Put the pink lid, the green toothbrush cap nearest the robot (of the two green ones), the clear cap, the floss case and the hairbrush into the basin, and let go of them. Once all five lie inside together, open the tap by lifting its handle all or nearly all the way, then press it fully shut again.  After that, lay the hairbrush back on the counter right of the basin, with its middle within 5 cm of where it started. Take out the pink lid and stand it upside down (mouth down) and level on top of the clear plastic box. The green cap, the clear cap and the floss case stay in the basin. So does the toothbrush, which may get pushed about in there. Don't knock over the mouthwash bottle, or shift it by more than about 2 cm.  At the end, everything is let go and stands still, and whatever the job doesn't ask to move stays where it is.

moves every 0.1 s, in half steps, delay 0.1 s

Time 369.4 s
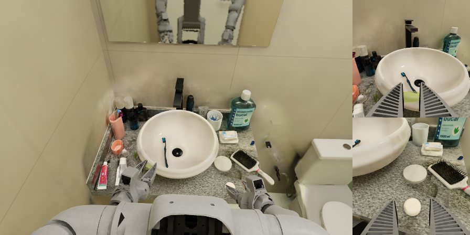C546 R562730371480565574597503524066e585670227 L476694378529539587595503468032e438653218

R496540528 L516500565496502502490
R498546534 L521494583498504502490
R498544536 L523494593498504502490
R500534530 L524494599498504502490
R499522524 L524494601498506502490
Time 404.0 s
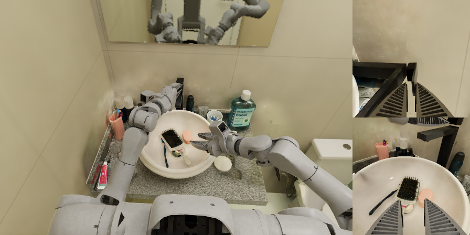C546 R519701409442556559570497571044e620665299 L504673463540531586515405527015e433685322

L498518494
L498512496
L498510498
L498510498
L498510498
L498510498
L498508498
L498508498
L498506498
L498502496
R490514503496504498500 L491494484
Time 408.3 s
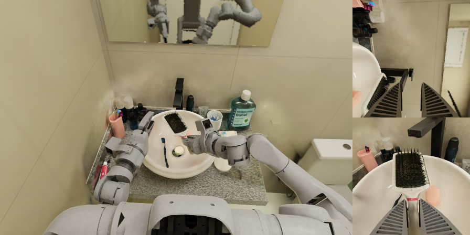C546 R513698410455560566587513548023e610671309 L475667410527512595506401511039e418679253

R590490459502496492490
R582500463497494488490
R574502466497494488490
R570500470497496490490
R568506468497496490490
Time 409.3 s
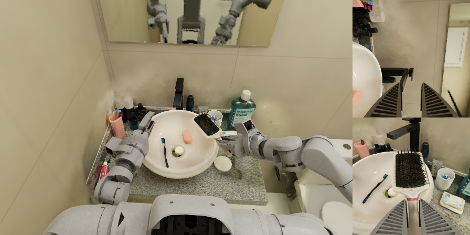C546 R546690400458563565584501554023e628656286 L475667410528512595506401511039e418679253

R527510484498500496490
R516508491e507488484
R506506494e507486490
R502506496
hold
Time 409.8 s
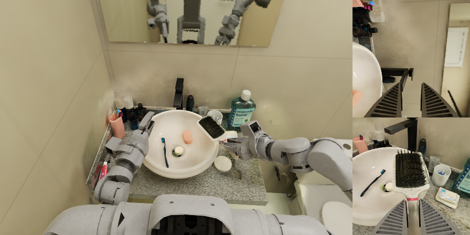C546 R550691398459565564584500555023e628655283 L475667410528512595506401511039e418679253

hold
hold
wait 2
R516508499
R530518498
R560546491494502502490
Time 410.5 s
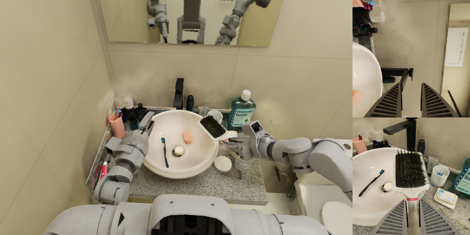C546 R552691398459564565584499555023e627656281 L475667410528512595506401511039e418679253

R586564489492504502490e492506428
R605580484492504502490e493496416
R609588480492504502490
R609594478490504503490
R605592484490504501490
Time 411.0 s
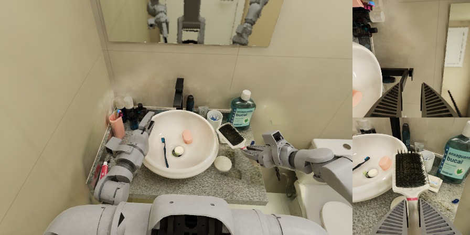C546 R575706397460566564585500553023e625657266 L475667410528512595506401511039e418679253

R588600491490502495490
R570612494487498491490
R548610499487496491490
R540600508487496489490
R527568513493498490490
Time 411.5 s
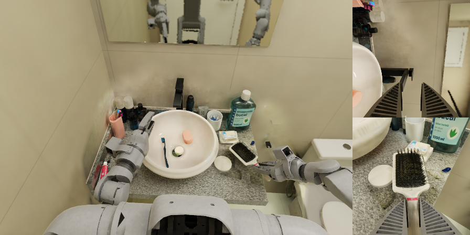C546 R592733394463574556584502554023e626655265 L475667410528512595506401511039e418679253

R523540519500500492490e497514522
R511524511e492520508
R503514510
R500506506
R502502504
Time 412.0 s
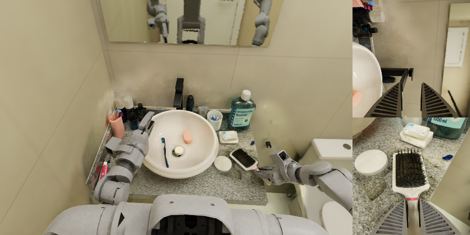C546 R595743396466577554584500554023e626657269 L475667410528512595506401511039e418679253

R502500504
hold
R500500502500500500520
R500500502500500500520
R502500502500500500516
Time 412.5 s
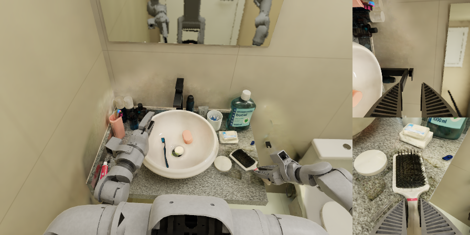C546 R596743396466577554584499554039e626657269 L475667410528512595506401511039e418679253

hold
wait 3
R500498498
R500494498
R500470498502498502500
R498454494e497500490
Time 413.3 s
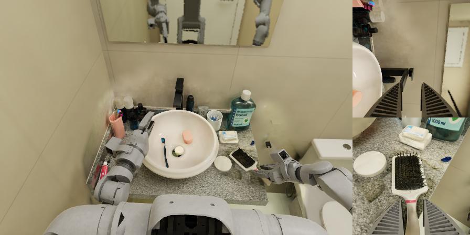C546 R596739397465576555584499555041e626657269 L475667410528512595506401511039e418679253

R482438507504494508540e498502496
R467422526511488515540
R449410557519482519523
R436406576521480521500
R424408578519480517500
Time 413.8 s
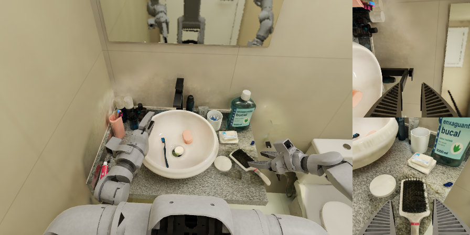C546 R586722404450565556576503564079e626657274 L475667410528512595506401511039e418679253

R424406580517482511500
R422410572514482505500e498508578
R424410572512482503500e493512583
R420418567512480501500
R422420566514480499500
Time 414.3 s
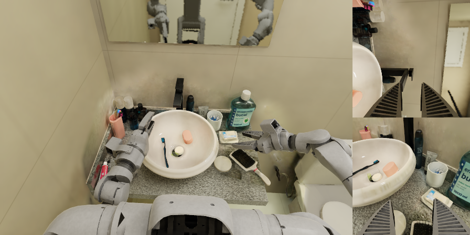C546 R565706418437558552564501577079e625658291 L475667410528512595506401511039e418679253

R413434557516474495500
R402446547516468493500
R390458540517460489500
R380468539519454487500
R384490536515454477500
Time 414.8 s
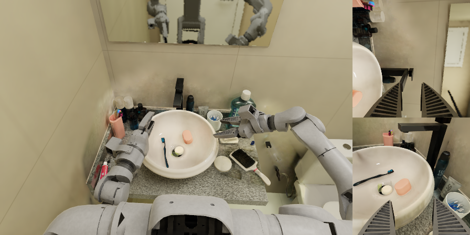C546 R540702425428560536536489592079e617660313 L475667410528512595506401511039e418679253

R392506536510456469500
R408514535506460466500
R422522534504464464500
R445512527503476474500
R461500520501486486500e473460552
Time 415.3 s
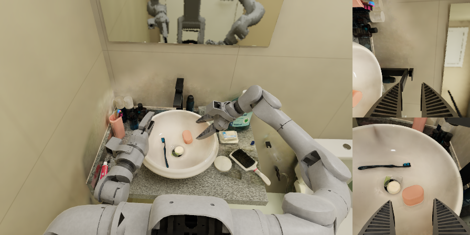C546 R522712430441579515500481598079e603657336 L475667410528512595506401511039e418679253

R483498511502494494500e495470524
R495484514
R496488506
R496494502
R496494502
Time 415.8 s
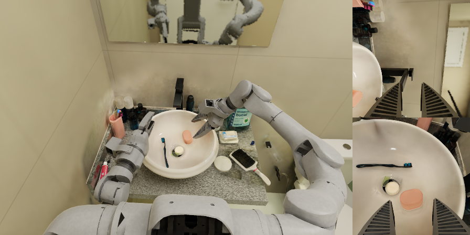C546 R520712431443581514497481598079e600653341 L475667410528512595506401511039e418679253

R496494502
R496494502
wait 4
R496508500
R492516502
R484534503
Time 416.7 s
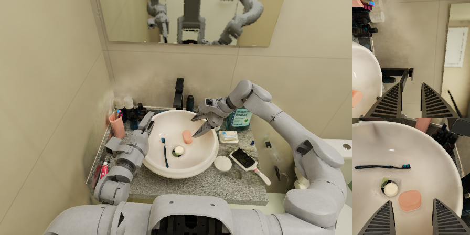C546 R519712432442580515498480598079e600653341 L475667410528512595506401511039e418679253

R478552501e488504505
R476564499498498500500e484506505
R476552507
R474546505
R476548499
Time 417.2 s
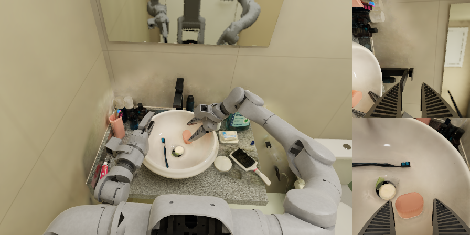C546 R513723434441580515498480598079e596655342 L475667410528512595506401511039e418679253

R486540497
R494528496498498500500
R500516496
R502514494e504494502
R500512492498498498469e504494502
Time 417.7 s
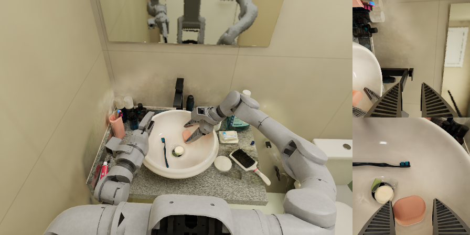C546 R511728433441579513497481598079e593656343 L475667410528512595506401511039e418679253

R504502500500500498469
R502500500500500500484
R502502498500500500484
R502504498500500498484
R502504498
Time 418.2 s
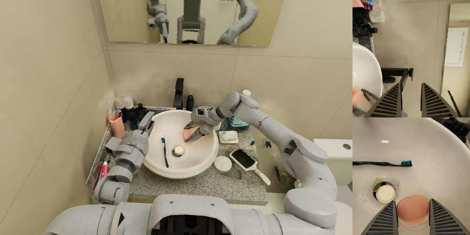C546 R511728434441580513497481598065e594656343 L475667410528512595506401511039e418679253

R502502498
R502488498500502500490
R502472498500504502490
R508442502497516510490
R512420499493528518490
